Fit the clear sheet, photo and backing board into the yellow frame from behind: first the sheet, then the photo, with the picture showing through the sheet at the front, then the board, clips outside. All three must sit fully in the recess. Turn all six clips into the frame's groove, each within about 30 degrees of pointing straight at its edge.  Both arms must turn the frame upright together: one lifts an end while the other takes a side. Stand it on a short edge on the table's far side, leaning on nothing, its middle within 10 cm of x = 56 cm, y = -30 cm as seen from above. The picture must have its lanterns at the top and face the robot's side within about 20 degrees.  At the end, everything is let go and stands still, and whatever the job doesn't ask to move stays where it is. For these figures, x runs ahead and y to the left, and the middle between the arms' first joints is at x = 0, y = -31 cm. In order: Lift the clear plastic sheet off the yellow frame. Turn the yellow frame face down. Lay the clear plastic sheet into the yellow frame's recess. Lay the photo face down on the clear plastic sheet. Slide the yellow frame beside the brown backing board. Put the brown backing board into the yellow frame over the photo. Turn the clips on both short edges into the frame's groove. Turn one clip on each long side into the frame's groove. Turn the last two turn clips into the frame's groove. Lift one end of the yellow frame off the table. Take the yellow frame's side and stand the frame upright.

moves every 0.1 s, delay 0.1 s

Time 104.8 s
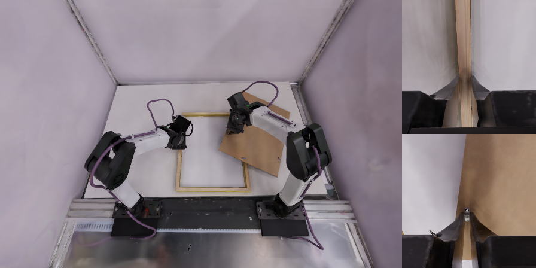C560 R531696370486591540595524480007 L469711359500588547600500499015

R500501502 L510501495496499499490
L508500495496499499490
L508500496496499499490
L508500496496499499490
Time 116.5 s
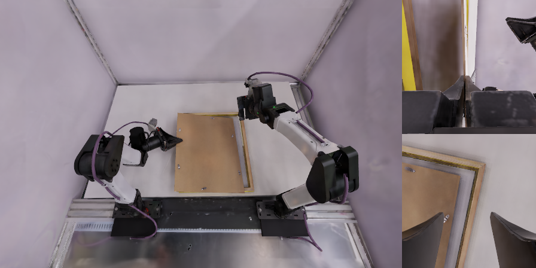C560 R549672382484567572598500522064 L471691358583522551522403505002

L502492496499502496498
L501496499
hold
L500502501
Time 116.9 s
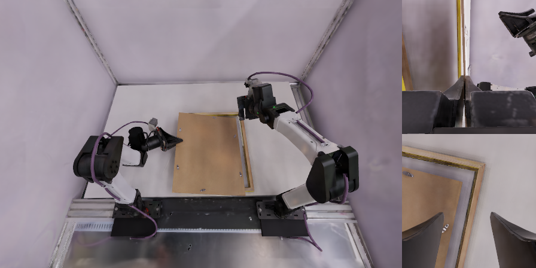C560 R549672382484567572598500522064 L472689357586518548518402504002

L499503501
L499503501
L499503501
L499503501
L499503501
L499503501
L499503501
L499502501
L500502502
L500502501
L500502501
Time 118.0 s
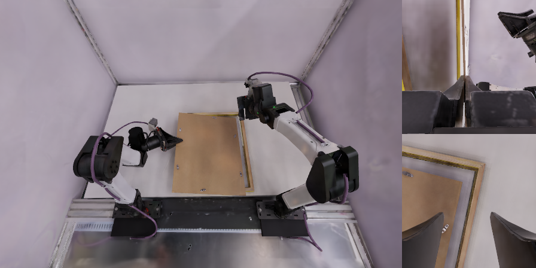C560 R549672382484567572598500522064 L472688357585518549518402505002

L500502501
hold
hold
hold
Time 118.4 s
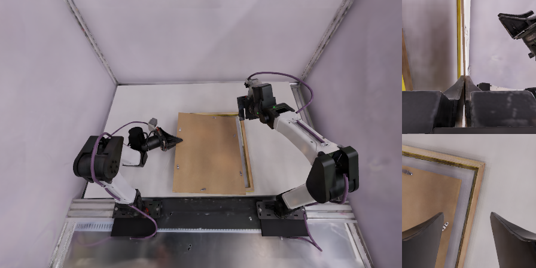C560 R549673382484568572598500522064 L472689357585518549518402505002

hold
hold
hold
hold
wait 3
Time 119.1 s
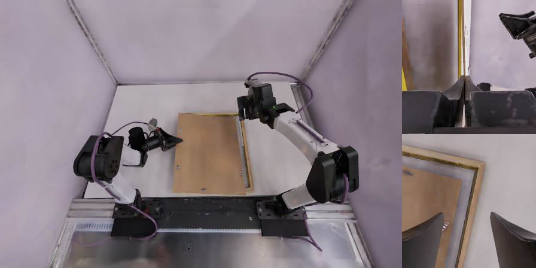C560 R549673382484568572598500522064 L472689357585519549519402505002

hold
L504504505
L507509509
L510512514501500501498
L511508519504500501498
L513502522507501501498
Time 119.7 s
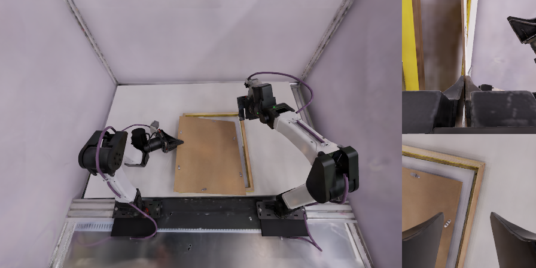C560 R549673382484568572598500522064 L473695358585522548520403511002

L512504522506500501498
L509503519504499500498
L507502516503499500498
L505500514
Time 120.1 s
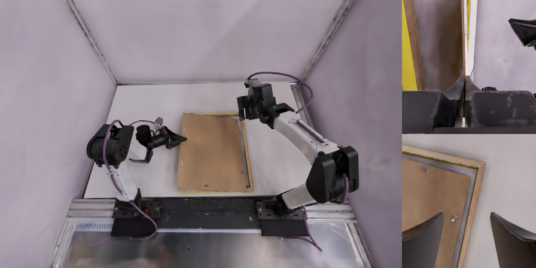C560 R549673382484568572598500522064 L476697363586520547520402506002

L504499514
L504499514
L505499514
L505499513
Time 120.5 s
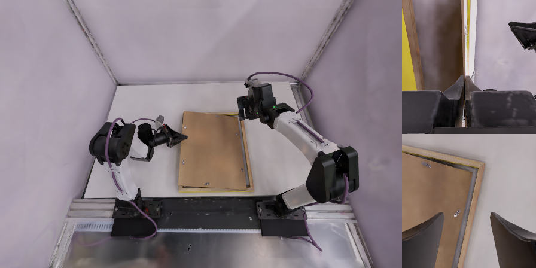C560 R549673382484568572598500522064 L477697366586520548520402504002

L506499513
L505499512
L505499512
L506500510
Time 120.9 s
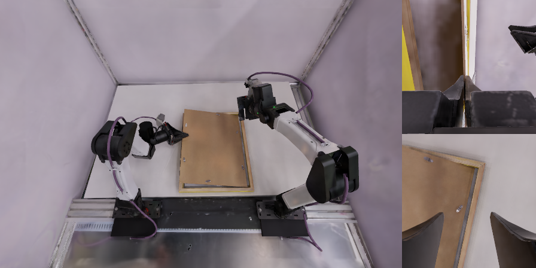C560 R549673382484568572598500522064 L478697369585520548520402504002

L507500510
L508500508
L508500507
L507501505
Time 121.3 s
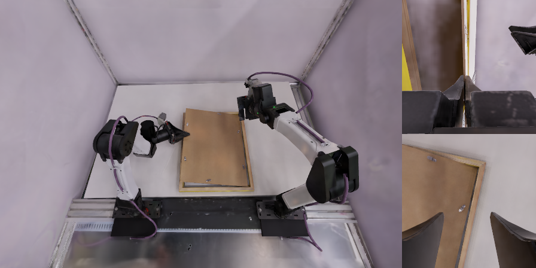C560 R549673382484568572598500522064 L479697370586520547520402503002

L505503504500497500498
L504504504
L503504503501497500498
L503504501502498500498
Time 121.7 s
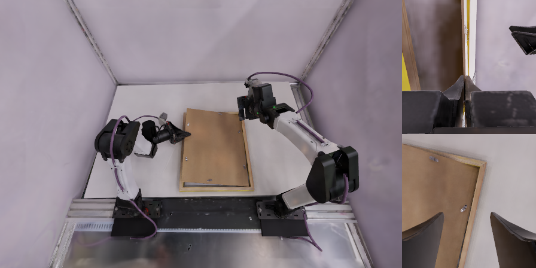C560 R549673382484568572598500522064 L480698370586519547520402503002

L503505500
L503505499502498500498
L503505498502497500498
L502504498502497500498
